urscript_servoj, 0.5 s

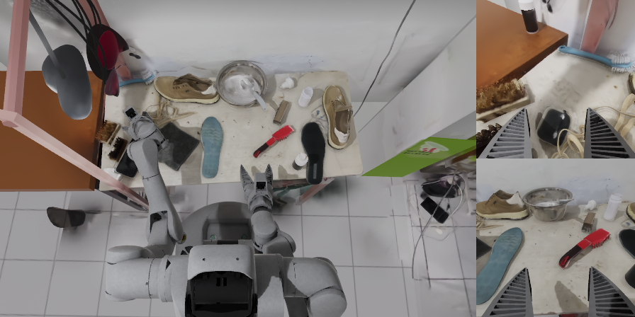R joints -94 -11 -24 -157 12 -57 -35, 374 -110 105, 79 2 -61, 2 -100 -1, 95. L joints 38 -10 -14 -106 -30 65 57, 597 393 49, 50 45 -74, 66 -75 -1, 95. Camera 44 -24 1302, 29 -2 -96, -1 -100 1
servoj([-1.6361, -0.1857, -0.4211, -2.7479, 0.2177, -0.9942, -0.6035]) # right
rq_move(52) # right
servoj([0.6613, -0.1685, -0.2448, -1.8553, -0.5182, 1.1265, 0.9870]) # left
rq_move(53) # left

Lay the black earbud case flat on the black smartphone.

servoj([-2.0304, -0.2888, 0.3233, -2.8575, 0.4676, -0.7119, -0.0922]) # right
rq_move(50) # right
servoj([0.6558, -0.1999, -0.2668, -1.8674, -0.4544, 1.1431, 0.9380]) # left
rq_move(54) # left
